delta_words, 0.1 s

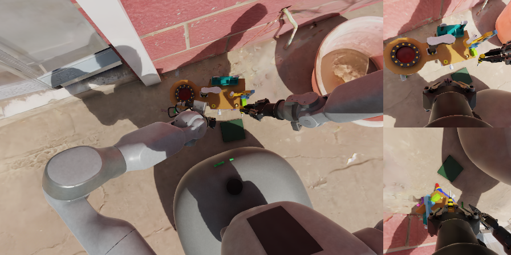R 210 957 130, -57 81 14, -60 -30 -74, 16. L 76 988 89, 28 95 16, 94 -24 -24, 0. Camera 1142, 0 100 5, 100 0 0

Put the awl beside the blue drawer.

R left 33 up 12 away 1 tipaway 7 ccw 2 tipleft 5 close 16 L left 9 near 1 tipaway 0
